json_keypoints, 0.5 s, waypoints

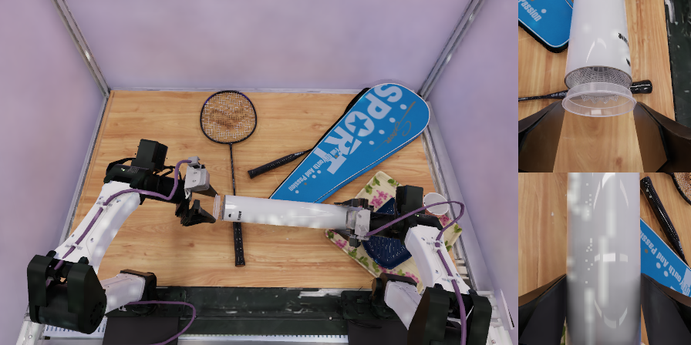R 204 -196 116, 29 89 -36, 88 -9 47, 64. L 202 129 186, 0 -90 -43, -100 -1 3, 65. Camera -162 14 982, 50 0 -86, 1 -100 1
{"right": {"points": [169.6, -302.1, 159.4, 167.0, -191.9, 95.8, 240.9, -199.4, 135.7]}, "left": {"points": [202.0, 237.1, 237.5, 159.3, 128.3, 187.0, 244.5, 129.4, 184.5]}}

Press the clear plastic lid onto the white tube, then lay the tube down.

{"right": {"points": [169.5, -302.2, 159.1, 176.1, -193.1, 100.3, 231.6, -198.8, 130.0]}, "left": {"points": [203.1, 224.4, 235.1, 169.1, 115.8, 184.0, 237.4, 116.6, 182.4]}}
